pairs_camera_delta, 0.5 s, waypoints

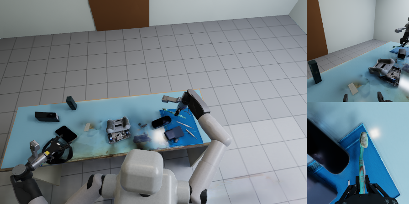R 165 86 1350, -18 44 88, 39 -79 48, 12. L -544 233 1122, 54 -53 66, 83 48 -29, 70. Camera 1244, 2 -53 -85

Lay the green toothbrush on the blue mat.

R: position x=+32 y=+22 z=+32 rotation rx=-1.4 ry=+1.9 rz=+3.4 grip=-12
